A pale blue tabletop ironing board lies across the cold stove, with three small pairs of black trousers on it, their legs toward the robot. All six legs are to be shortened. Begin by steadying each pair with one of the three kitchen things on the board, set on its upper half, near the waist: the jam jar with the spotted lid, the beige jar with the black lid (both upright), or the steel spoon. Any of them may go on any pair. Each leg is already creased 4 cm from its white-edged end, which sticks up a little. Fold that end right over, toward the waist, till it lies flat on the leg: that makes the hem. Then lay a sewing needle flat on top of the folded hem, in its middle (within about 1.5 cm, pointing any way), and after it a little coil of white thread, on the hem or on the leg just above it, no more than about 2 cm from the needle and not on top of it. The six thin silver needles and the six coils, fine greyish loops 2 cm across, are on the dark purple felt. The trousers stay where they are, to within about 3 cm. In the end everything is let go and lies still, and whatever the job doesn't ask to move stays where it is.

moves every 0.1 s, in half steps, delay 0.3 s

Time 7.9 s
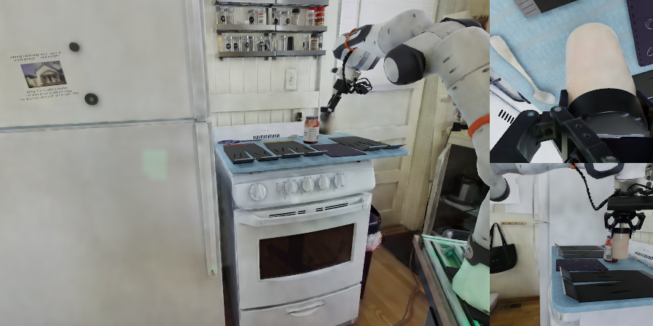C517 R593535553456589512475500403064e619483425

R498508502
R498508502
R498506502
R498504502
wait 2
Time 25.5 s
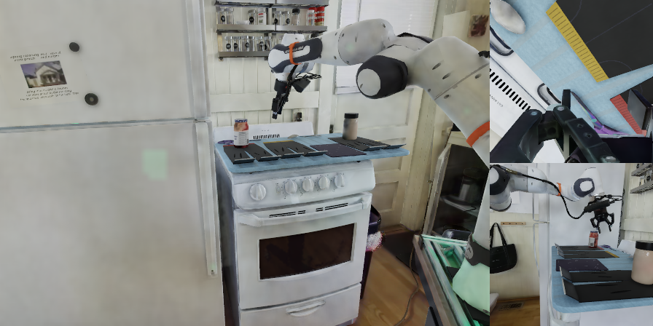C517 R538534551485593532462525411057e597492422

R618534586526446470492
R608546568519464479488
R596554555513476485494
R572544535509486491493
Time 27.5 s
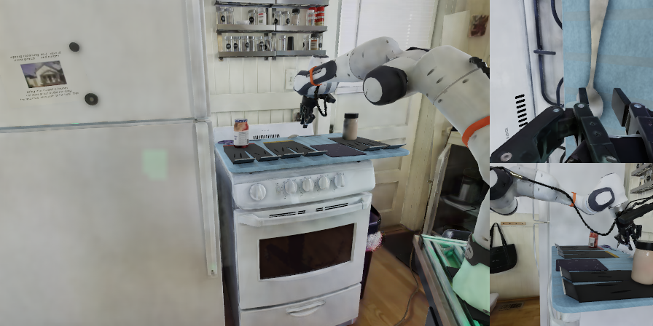C517 R573549577491589544518545413030e608496431

hold
hold
hold
R499510508
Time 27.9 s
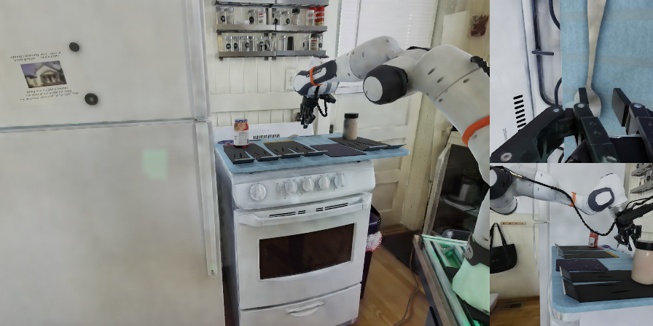C517 R574550577492589544518545412030e608497431

R501520514
R500544526
R499566538
R497574546
R494572552
R493556548
R491540541
R490528533
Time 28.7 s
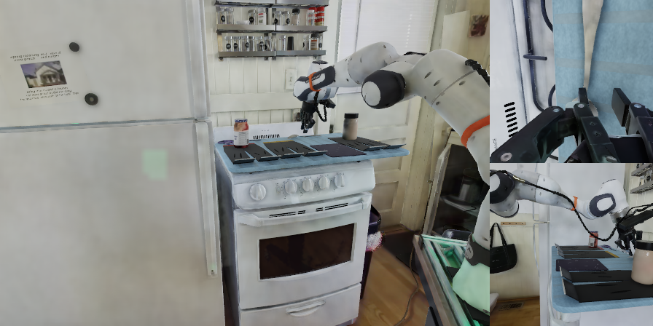C517 R574557578492590543518544412030e608500433

R490520529504502504500
R490520525504502504500
R490524523502502506500
R491524519502502506494
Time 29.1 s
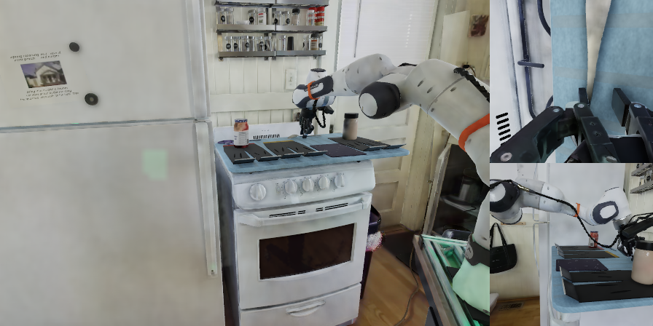C517 R574563582493590544519544412030e608507437

R493524518500504506494
R493524516500504504488
R493524516500504504492
R493522514500502504486
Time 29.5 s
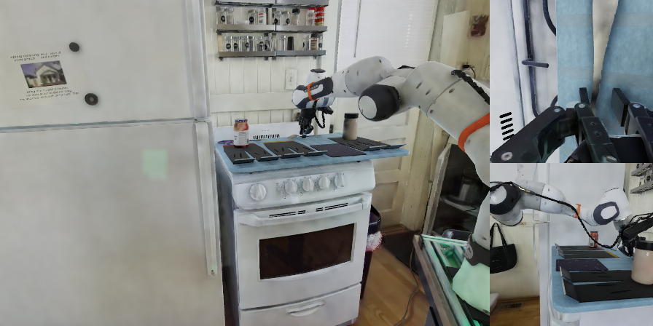C517 R574563583493589544519545413024e608508438

R493522512500502504492
R493522508498502504486
R494522506498502504490
R494522504498502504491
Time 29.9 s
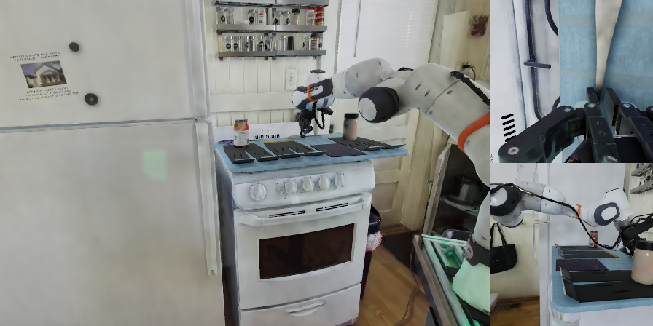C517 R574563584493589545519546413012e608509438

R494520502496500502492
R494512496496500502492
R497502492
R497482482
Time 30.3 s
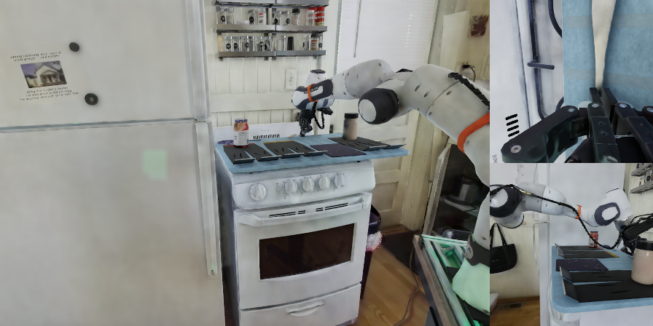C517 R574563585492588546518547413008e609510439

R500462472
R500452468
R500446464
R500450468
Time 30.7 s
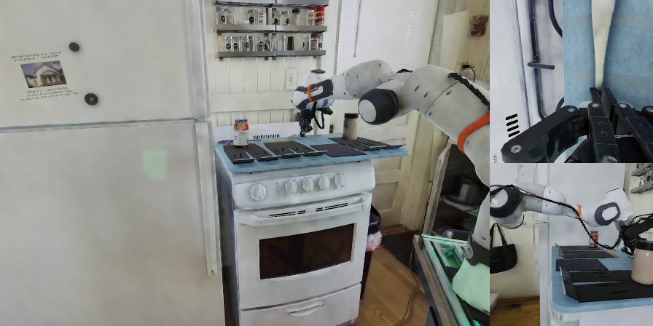C517 R574563585492589546518546413007e609510438

R500460472
R502472476
R502478478
R501480480
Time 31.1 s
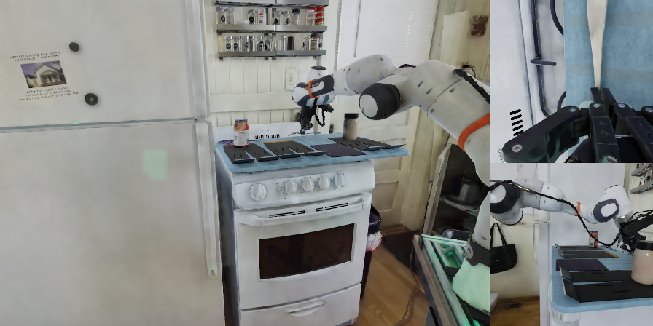C517 R573559583492589546517546413006e608507437

R501478482
R501476484
R503480488
R507490492
